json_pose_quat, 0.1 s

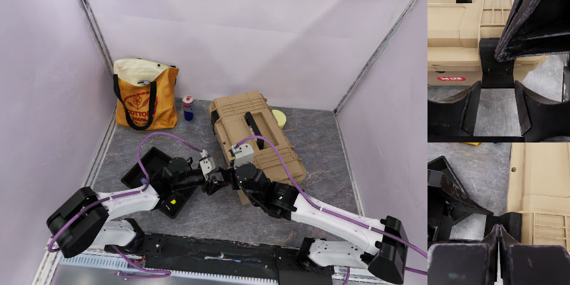R 230 -20 223, 79 42 -45, 47 -88 -1, 0. L 226 7 175, 37 -92 -16, -93 -38 0, 50. Camera -144 30 953, 55 3 -84, 9 -100 3
{"right": {"position": [0.230, -0.020, 0.223], "rotation": [0.129, -0.826, -0.203, -0.510], "gripper": 0.000}, "left": {"position": [0.226, 0.007, 0.175], "rotation": [0.363, 0.630, -0.425, 0.539], "gripper": 0.050}}

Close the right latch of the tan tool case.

{"right": {"position": [0.230, -0.025, 0.213], "rotation": [0.124, -0.827, -0.215, -0.504]}, "left": {"position": [0.224, 0.012, 0.148], "rotation": [0.359, 0.640, -0.423, 0.532], "gripper": 0.048}}
